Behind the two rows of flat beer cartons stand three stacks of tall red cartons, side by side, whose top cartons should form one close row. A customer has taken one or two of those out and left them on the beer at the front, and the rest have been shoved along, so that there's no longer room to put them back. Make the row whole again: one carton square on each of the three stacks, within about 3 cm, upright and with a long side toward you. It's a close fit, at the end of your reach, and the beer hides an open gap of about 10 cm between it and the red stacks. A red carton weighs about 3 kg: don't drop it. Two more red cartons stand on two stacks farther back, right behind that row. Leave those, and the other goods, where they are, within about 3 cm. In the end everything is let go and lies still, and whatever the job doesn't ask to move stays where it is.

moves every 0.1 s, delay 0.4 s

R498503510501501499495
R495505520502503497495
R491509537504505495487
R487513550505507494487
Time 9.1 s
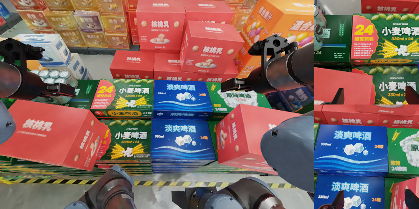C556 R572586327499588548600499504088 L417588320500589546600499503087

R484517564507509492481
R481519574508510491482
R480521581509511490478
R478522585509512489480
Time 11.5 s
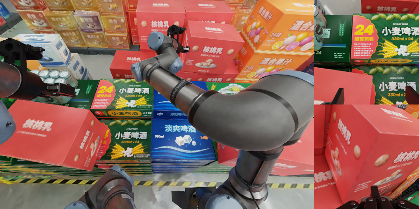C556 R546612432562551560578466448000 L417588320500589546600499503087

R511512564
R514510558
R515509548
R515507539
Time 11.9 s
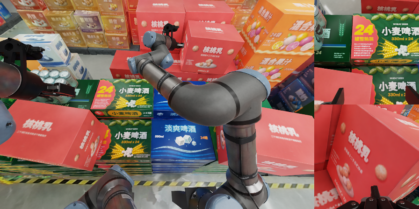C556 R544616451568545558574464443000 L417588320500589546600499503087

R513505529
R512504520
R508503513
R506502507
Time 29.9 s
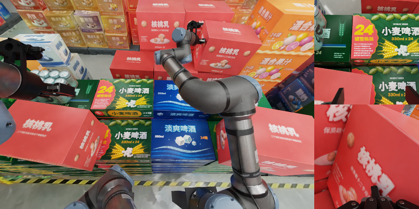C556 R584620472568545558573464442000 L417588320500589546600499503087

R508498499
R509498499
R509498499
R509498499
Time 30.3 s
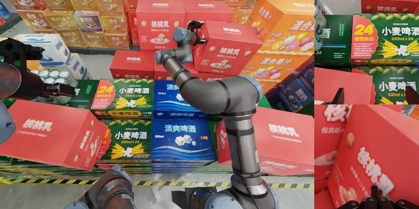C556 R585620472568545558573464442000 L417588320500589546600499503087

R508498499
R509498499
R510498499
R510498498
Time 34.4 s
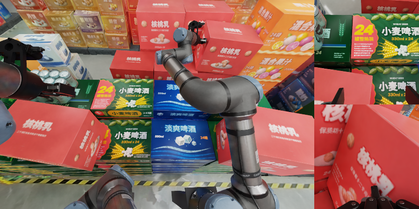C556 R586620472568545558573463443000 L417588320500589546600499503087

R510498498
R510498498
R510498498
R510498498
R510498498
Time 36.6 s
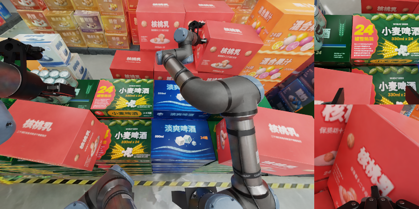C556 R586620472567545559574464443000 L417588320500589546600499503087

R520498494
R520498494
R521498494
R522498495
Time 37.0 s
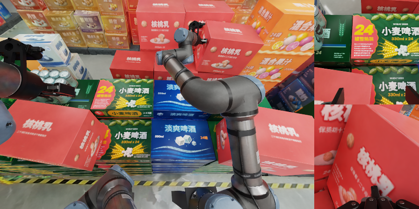C556 R586620472567545559574464443000 L417588320500589546600499503087

R522498495
R523498494
R524498494
R524498494
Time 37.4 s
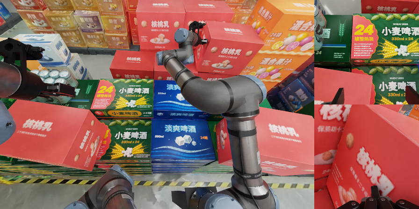C556 R586620471567545559574464443000 L417588320500589546600499503087

R524498494
R524498495
R524498495
R523498496
R523498496
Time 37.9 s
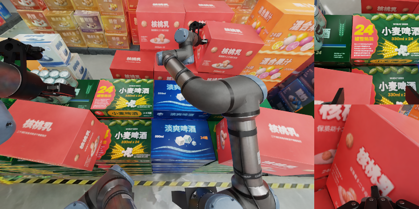C556 R587620470567545559574464443000 L417588320500589546600499503087

R523498496
R523498496
R523498496
R523498496
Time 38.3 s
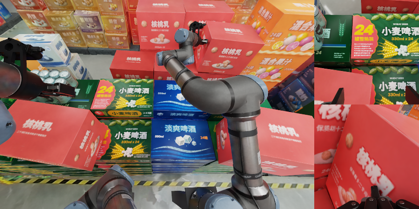C556 R587620470567545559574464443000 L417588320500589546600499503087

R523498496
R523498496
R523498497
R523498497
R523498497
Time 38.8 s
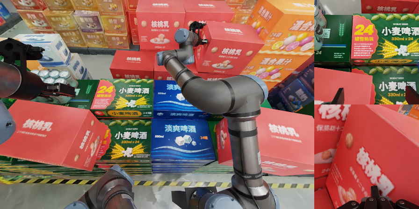C556 R587620470567545559574464443000 L417588320500589546600499503087

R500500500500500500500
hold
R499500500
R498500500
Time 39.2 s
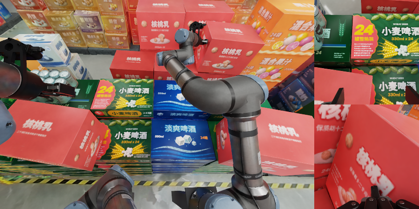C556 R587620470567545559574464443000 L417588320500589546600499503087

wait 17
R496499497
R491499494
R486498485
R482496476
R481493462500500500514
R480491450500500500507
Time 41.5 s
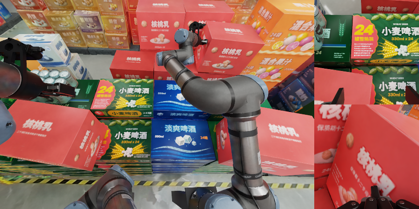C556 R586621470567545559574464443000 L417588320500589546600499503087

R483488436500500500513
R486487426500500500513
R495488420499498501508
R503489416499497502511
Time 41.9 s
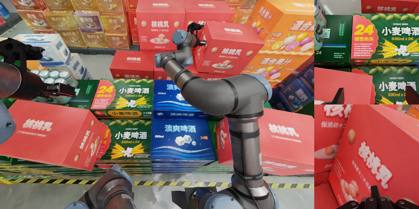C556 R583620465567545559574464443000 L417588320500589546600499503087

R516491416497494504514 L511502501499499499500
R525494416496492506512 L522504502497499499500
R535496418495490507513 L540507504495497498500
R543498418494488508512 L554510506493496497500
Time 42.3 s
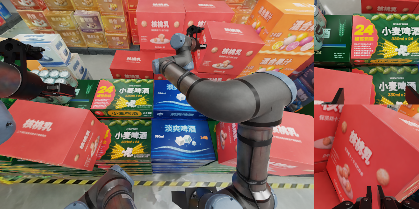C556 R579617448567545559574464444013 L417588320500589546600499503087

R547499419493487508513 L569512507491495496500
R549499418493486508512 L580514508490494495500
R550498418493485508513 L588514509489494495500
R550497418492485508512 L593515509489494494500
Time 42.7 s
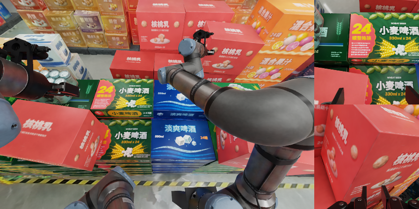C556 R584616428561550561579465449025 L422589320500590544600498504087

R549497417492484508512 L596515509488494494500
R548496417492484508511 L597516509488494494500
R547496416492484507512 L598516509488493495500
R546496416492484507511 L598516509488493495500
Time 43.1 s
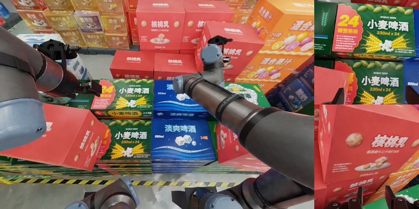C556 R596615409550558564586468461037 L440592322502593537599494509087

R546497416491484507512 L599516509488493495500
R546497416491484507511 L599516509488493495500
R546497415490484507512 L599517509488493494500
R545497415490484507511 L599517509488493494500
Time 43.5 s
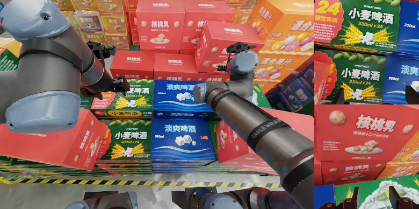C556 R608614390538565566593472475048 L463596324505596528598490515087

R545497415490484507512 L599517509488494494500
R545498415491484507511 L599517509488494494500
R545498415491484508511 L599517508488494494500
R545499415491484508510 L599517508488493494500
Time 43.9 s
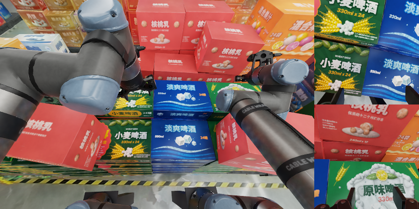C556 R620614370525572565597476490059 L486600327509598519597488521087

R546498416491484508511 L599516508487493494500
R546499416491484508510 L599516509487493494500
R546500416491485508510 L599516509487493494500
R547501416491485508510 L599517509488494494500
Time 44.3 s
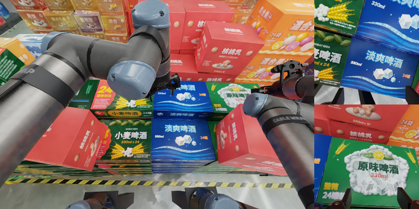C556 R631614349512579561598482505070 L510604329513599509595485528087

R547503417491485508507 L599517509488494494500
R548504417491485508507 L599517509488494494500
R548505417491484508500 L599517509488493494500
R549506418491484508500 L599517509487493494500
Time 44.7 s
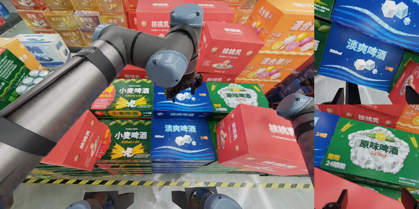C556 R642613329499584555598489519080 L533607332518598500592483535087

R549507418491484508500 L599517509487493494500
R550509418491485508500 L599517508487493494500
R550510419491485508500 L599517508488494494500
R551512419491485508500 L599517508488494495500
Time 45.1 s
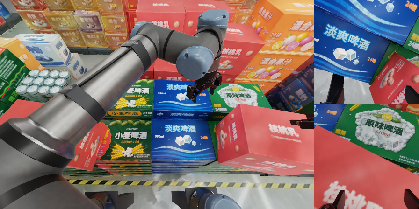C556 R654615309487588547595497532086 L557611334523597491589482541087

R548516425491486508500 L593519508489494495500
R544519430492487507500 L587522507489494495500
R536522443493489506500 L573525505491495496500
R529525454495491505500 L561527503492496496500
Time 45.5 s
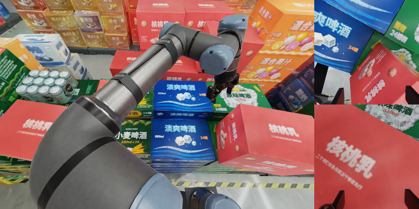C556 R666617290476590537590506544087 L580615337529594483586483548087

R520524469496494504500 L544526501494497498500
R513523480498496503500 L530525499496498498500
R507518489 L518519499
R503513494 L510514499
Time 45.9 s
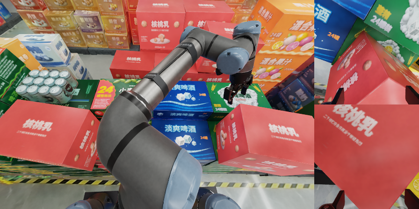C556 R677621274467590528584514553087 L601620339533591476583484554087

R502509497 L506509499
R501506498 L503507499
R500504499 L502505499
R500502499 L501503499
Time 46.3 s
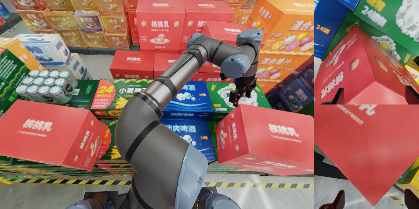C556 R681626268464590525581517556087 L610625339536590474581484556087

L501503499
L501502499
hold
hold
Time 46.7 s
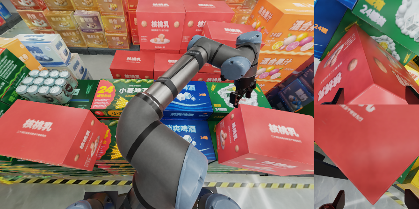C556 R681627267464590525581518556087 L611627339536589473581484556087

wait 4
R499505501 L500504499
R498510501 L501509498
R497518501 L503517496
R496524502 L504522494
R495528503500501500500 L506525493500501500500
R495531504 L506527492
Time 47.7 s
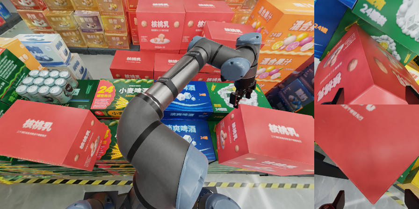C556 R681628267463590524581518556087 L611628338536589473581484556087

R495529504 L506525492
R495527505 L505524492
R495521505 L504520493
R496516504 L503516495
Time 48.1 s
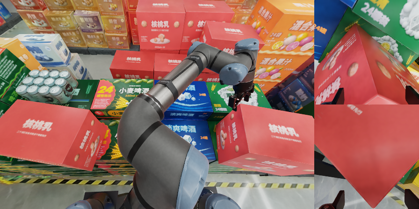C556 R680633267463590524581518556087 L612633337536589473581485556087

R497510504 L502510496
R498506503 L502506498
R499503502 L501503499
R500502501
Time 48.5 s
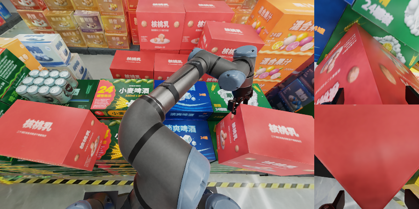C556 R679640268464590525581518555087 L613638335536589473582484555087

R500501501
hold
hold
R500500501500500500492 L500500500500500500491
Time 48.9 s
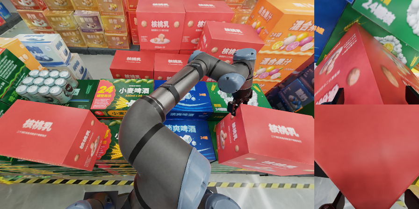C556 R678641269464590525582518555087 L614640335536589473582484555087

R500499500500500500492 L500500500500500500491
R500499500500500500492 L500500500500500500491
hold
L500500500500500500495
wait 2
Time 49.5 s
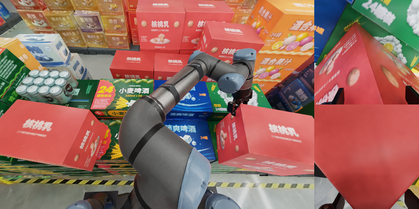C556 R678642269464590525581518555083 L614640335536589473582484555085

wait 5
R500500500500500499494 L500500500500500500494
R500500500500500499494 L500500500500500500494
R500500500500500499494 L500500500500500500494
hold
hold
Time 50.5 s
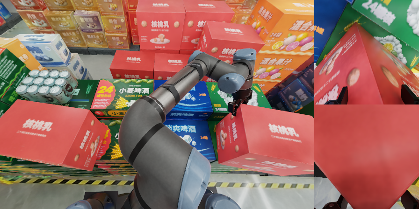C556 R678642269463590525581518555079 L614640335536589473582484555078

hold
hold
hold
hold
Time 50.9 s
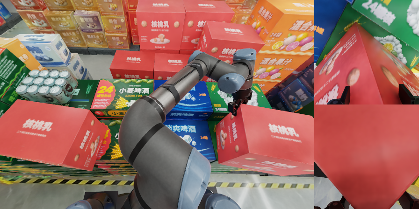C556 R678641269464590525582517555072 L614640335536589473582484555072

hold
hold
hold
R500500500500500501494 L500500500500500500494
R500500500500500501494 L500500500500500500494
R500500500500500500494 L500500500500500500494
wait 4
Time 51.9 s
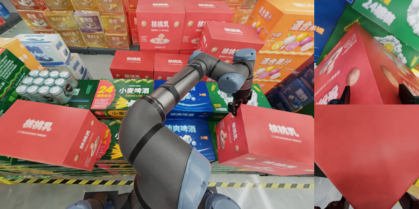C556 R678641269464590525582517555071 L614640335536589473582484555071

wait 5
R499501500500500500491 L500500500500500501492
R499501500500500500491 L500500500500500501492
R499501500500500500491 L500500500500500501492
L500500499
L500500500500500500494
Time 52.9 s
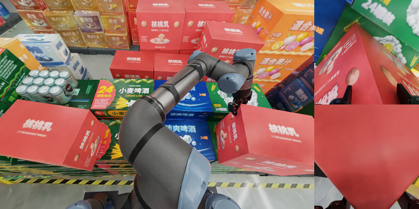C556 R678641269464590525582517555069 L614640335536589473582484555067

L501500500500500500495
L501500500500500499495
hold
hold
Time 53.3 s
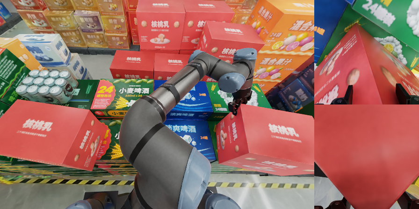C556 R678641269464590525582517555069 L613640335535590473582485556065

L498496500
L499496500
L499495500
L499495500
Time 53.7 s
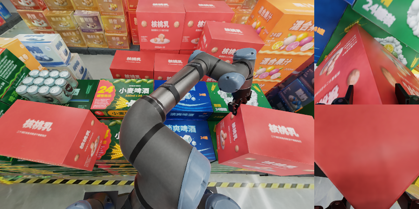C556 R678641269464590525582517555069 L613640335535590473582485556062

L499495499
L499495499
L499496499
L500496499
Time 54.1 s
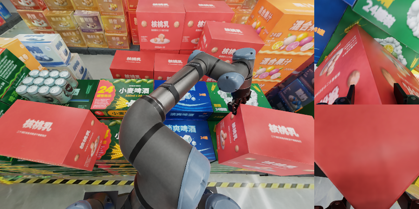C556 R678641269464590525582517555068 L613640336535590473582485556060

L500496499
L500496499
L500496499
R499501501500500501460 L500496499500501500460
L500496499500501500460
L500496499500501500460
L501496500
L502497499501500499460
L502497500501500499460
L502497500501500499460
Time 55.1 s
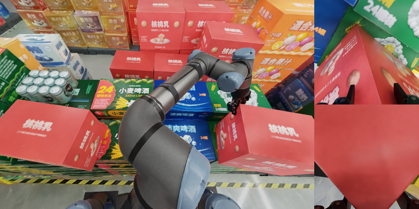C556 R678641269464590524582517555067 L612640336535590472582485556059

L502497500
L502497499
L502497499
L502497499
